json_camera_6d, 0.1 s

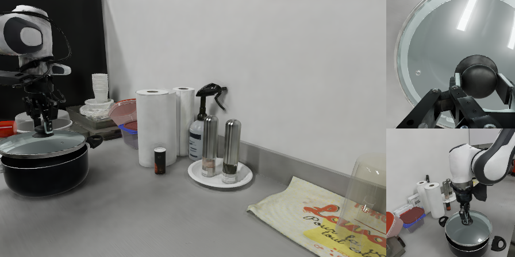R -463 0 805, -6 96 26, -89 -17 42, 47. Camera 441, 3 -95 -30
{"arm": {"position": [-0.463, 0.000, 0.805], "rotation": [-0.446, 0.204, -0.872, -0.893, -0.168, 0.417], "gripper": 0.047}}

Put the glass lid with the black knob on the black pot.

{"arm": {"position": [-0.464, 0.015, 0.813], "rotation": [-0.449, 0.221, -0.866, -0.891, -0.173, 0.419], "gripper": 0.007}}
